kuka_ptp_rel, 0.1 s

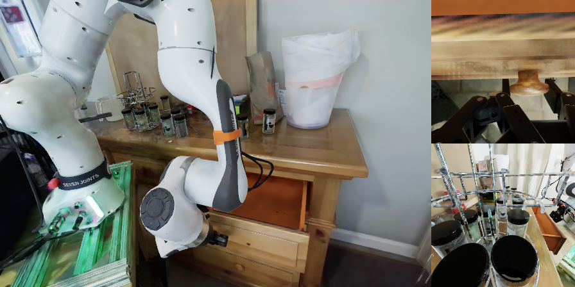R joints -13 42 -22 -144 102 135 1, 293 -153 -193, 34 37 -86, 72 -69 -2, 43. Camera 208 -588 357, 25 85 -45, 94 -33 -10

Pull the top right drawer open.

PTP_REL {A1 -0.13, A2 -0.06, A3 0.15, A4 0.01, A5 -0.09, A6 0.16, A7 -0.02}
GRIP(3.1)
